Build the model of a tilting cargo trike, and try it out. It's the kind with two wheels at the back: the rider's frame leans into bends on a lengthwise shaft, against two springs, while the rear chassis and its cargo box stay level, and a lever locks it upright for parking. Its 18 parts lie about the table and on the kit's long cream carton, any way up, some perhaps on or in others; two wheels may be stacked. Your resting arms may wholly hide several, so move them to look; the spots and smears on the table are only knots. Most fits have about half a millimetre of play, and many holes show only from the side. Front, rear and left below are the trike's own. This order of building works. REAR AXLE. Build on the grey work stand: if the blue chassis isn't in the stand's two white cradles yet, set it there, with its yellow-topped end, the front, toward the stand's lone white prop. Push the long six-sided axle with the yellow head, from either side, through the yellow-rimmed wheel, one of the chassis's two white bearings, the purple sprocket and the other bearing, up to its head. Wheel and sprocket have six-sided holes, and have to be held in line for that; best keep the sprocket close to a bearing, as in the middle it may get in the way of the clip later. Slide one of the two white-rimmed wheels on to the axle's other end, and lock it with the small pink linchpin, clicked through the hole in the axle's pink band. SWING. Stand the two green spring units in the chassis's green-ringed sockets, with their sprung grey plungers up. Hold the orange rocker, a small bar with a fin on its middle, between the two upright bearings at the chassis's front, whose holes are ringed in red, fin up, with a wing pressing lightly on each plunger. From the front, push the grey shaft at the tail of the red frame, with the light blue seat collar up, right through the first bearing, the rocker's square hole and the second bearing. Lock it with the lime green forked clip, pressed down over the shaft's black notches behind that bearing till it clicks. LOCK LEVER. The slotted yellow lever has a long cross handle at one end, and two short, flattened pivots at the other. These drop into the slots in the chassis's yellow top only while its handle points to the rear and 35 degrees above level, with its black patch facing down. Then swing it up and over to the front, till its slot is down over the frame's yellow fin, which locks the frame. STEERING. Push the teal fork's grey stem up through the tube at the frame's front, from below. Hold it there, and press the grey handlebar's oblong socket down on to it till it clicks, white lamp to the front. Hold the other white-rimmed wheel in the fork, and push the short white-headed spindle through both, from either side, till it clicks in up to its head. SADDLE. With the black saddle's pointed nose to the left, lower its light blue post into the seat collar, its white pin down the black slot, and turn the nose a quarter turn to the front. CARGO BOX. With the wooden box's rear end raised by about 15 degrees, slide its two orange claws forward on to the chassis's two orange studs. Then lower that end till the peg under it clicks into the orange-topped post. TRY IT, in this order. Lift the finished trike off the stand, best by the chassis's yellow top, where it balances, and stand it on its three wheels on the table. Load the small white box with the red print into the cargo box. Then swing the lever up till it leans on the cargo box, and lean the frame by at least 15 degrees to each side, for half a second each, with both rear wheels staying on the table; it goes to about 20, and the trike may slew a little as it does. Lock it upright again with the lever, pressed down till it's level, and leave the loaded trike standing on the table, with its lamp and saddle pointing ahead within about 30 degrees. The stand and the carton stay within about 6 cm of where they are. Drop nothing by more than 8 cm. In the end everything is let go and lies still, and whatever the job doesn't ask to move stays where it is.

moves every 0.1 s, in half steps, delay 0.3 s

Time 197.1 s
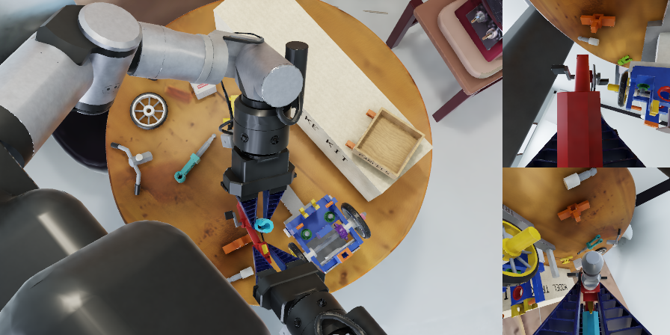C581 R499783258456569557410466472023e521706156 L499776266496569428590535528022e448693313

L500500500499500498488
L502500499500500500488
hold
hold
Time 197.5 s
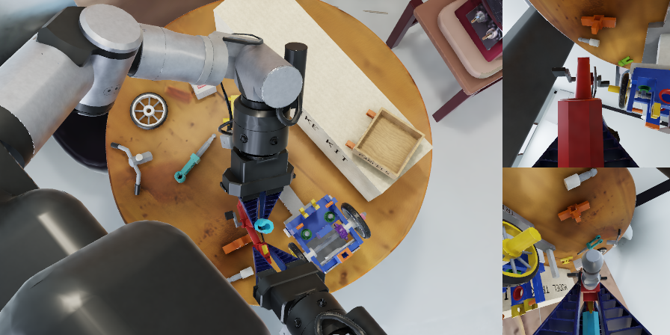C581 R499783258456569557410466472023e521706156 L498777266495569428590535528013e448693313

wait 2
R500500500501500502514
R500500500501500502509
R500500500500502500507
R503504498
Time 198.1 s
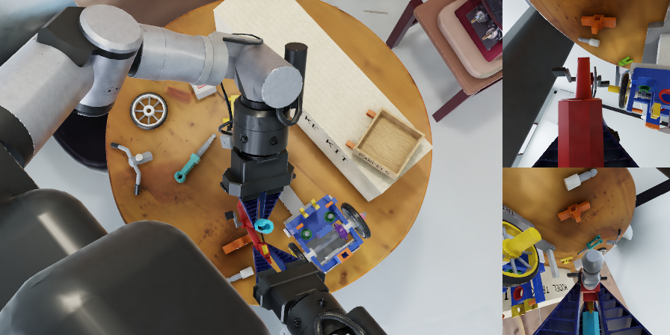C581 R499783258456569557410466472024e521706156 L498777266495569428590535528013e448693313

R502502496
R502504496
R514484479
R527462462
